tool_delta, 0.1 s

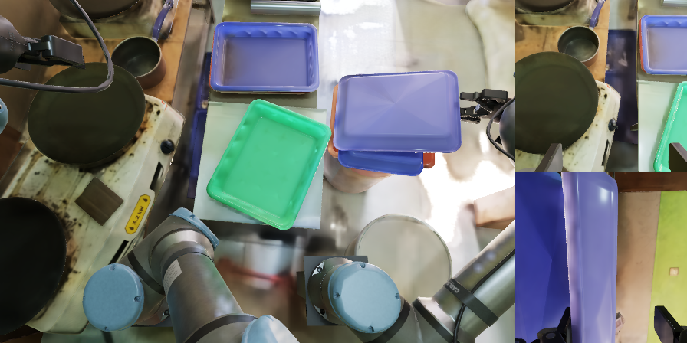R 565 812 478, -96 7 27, -7 -100 2, 70. L -341 416 327, 2 90 44, 100 -2 -1, 88. Camera 945, -2 95 31, 100 2 0

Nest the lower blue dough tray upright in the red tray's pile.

R500516502496500500501
